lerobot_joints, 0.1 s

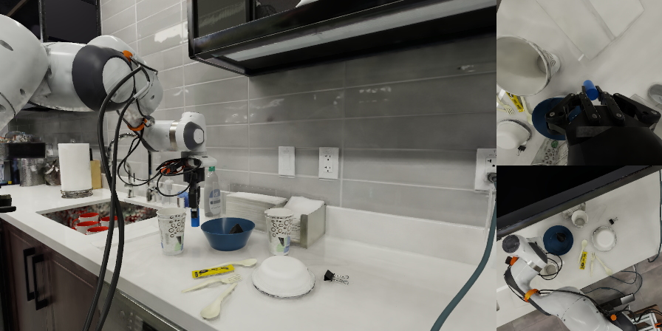R joints 20 40 8 -76 -6 115 73, 658 319 86, 0 -1 -100, 68 73 -1, 30. Camera 104 -437 345, 74 67 -10, 67 -74 -1
{"j1.pos": 19.8, "j2.pos": 39.6, "j3.pos": 8.4, "j4.pos": -76.2, "j5.pos": -6.2, "j6.pos": 115.3, "j7.pos": 73.3, "grip.pos": 34}

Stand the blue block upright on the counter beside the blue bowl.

{"j1.pos": 20.1, "j2.pos": 42.6, "j3.pos": 8.5, "j4.pos": -73.1, "j5.pos": -6.1, "j6.pos": 115.6, "j7.pos": 73.5, "grip.pos": 1}
